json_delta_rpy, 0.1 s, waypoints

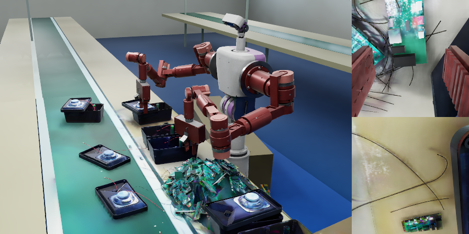R 387 -411 140, 1 0 -100, -3 -100 0, 92. L 300 110 87, -9 -9 -99, 38 -92 5, 43. Camera 945 1677 874, -32 -88 -34, -94 34 0

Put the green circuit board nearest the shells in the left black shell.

{"right": {"position": {"x": -0.2, "y": -0.1, "z": 0.0}, "rotation": {"roll": 0.0, "pitch": 0.1, "yaw": 0.0}}, "left": {"position": {"x": -1.2, "y": -0.2, "z": -14.0}, "rotation": {"roll": -0.9, "pitch": 1.4, "yaw": 3.2}, "grip": 0.47}}
